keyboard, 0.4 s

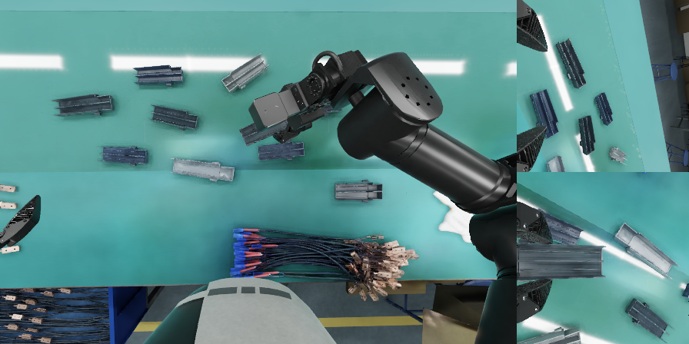R 45 609 85, -34 93 -16, -42 0 91, 46. L -471 501 -48, 29 60 75, 93 2 -38, 92. Camera 725, 2 100 -5, 100 -2 0

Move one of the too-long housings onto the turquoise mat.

R> a61 r29 s85 k2 q8 j1 x45
